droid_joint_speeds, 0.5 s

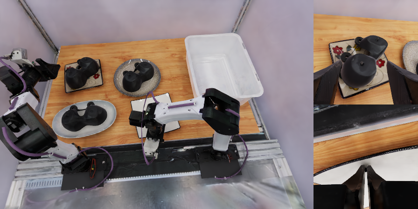R joints 71 102 63 -55 0 -94, 130 -43 26, -3 -6 -100, 26 96 -6, 6. L joints 34 85 50 23 48 -6, 410 429 219, 96 -24 -14, -20 -95 26, 69. Camera -166 -18 847, 47 -3 -88, -8 -100 -1

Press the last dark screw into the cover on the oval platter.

[-0.08, -0.07, 0.31, -0.26, -0.15, 0.07, 1.00, 0.00, 0.00, 0.00, 0.00, 0.00, 0.00, 0.21]
